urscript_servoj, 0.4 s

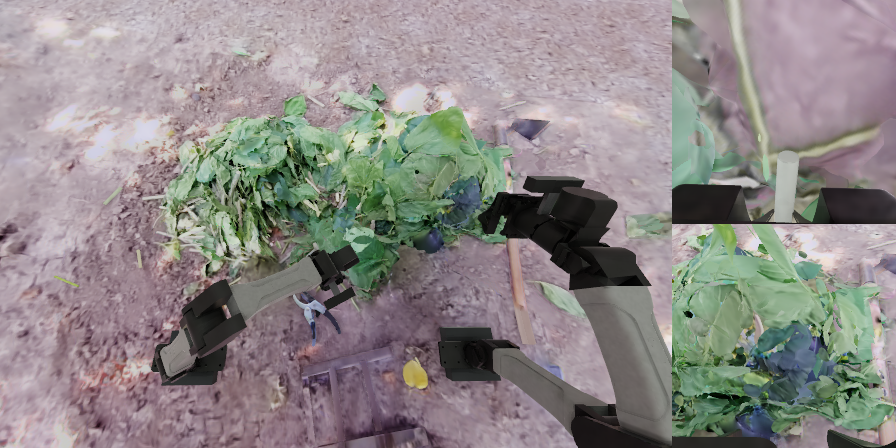R joints 0 74 71 -40 0 0, 342 -412 270, 73 -1 -68, -1 -100 0, 74. L joints -60 134 99 -50 -4 93, 281 38 23, 11 -4 -99, -45 89 -8, 12. Camera 133 7 838, 32 -2 -95, -1 -100 2
servoj([-0.0048, 1.2828, 1.2424, -0.7061, 0.0046, 0.0042]) # right
rq_move(0) # right
servoj([-1.0428, 2.3448, 1.7365, -0.8736, -0.0763, 1.6265]) # left
rq_move(213) # left

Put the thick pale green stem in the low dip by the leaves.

servoj([-1.0457, 2.3431, 1.7427, -0.8665, -0.0871, 1.6246]) # left
rq_move(245) # left
